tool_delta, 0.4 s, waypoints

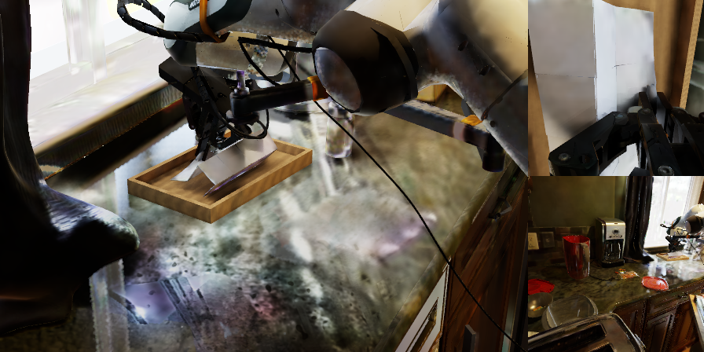R -96 572 1300, -27 94 21, -76 -34 55, 9. Camera 612, 0 43 90, 100 0 0

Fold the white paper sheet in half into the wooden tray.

R500530415501501501491
